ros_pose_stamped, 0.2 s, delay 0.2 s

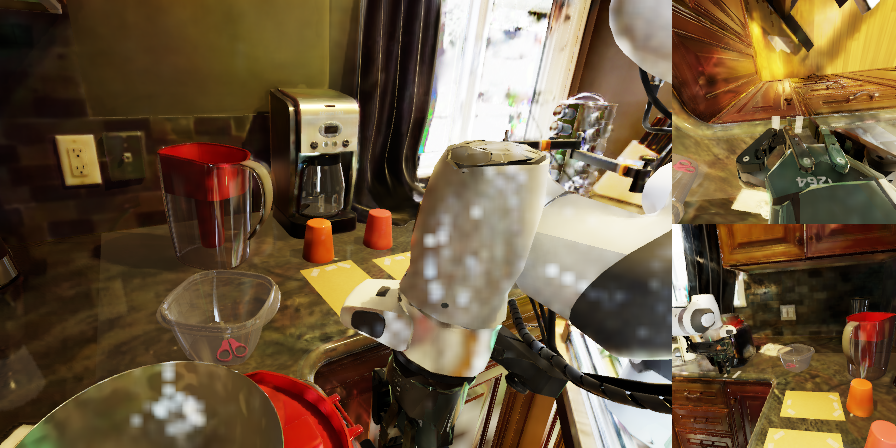R 348 313 25, 9 8 -99, -66 75 0, 32. Camera 326 593 416, 31 -87 -37, -94 -35 4
pose: {position: {x: 0.3479, y: 0.3129, z: 0.0247}, orientation: {x: -0.352, y: 0.934, z: 0.019, w: 0.057}}
gripper: {position: 0.0321}

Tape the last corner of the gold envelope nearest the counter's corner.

pose: {position: {x: 0.3587, y: 0.3251, z: 0.0140}, orientation: {x: -0.349, y: 0.935, z: 0.024, w: 0.062}}
gripper: {position: 0.0314}
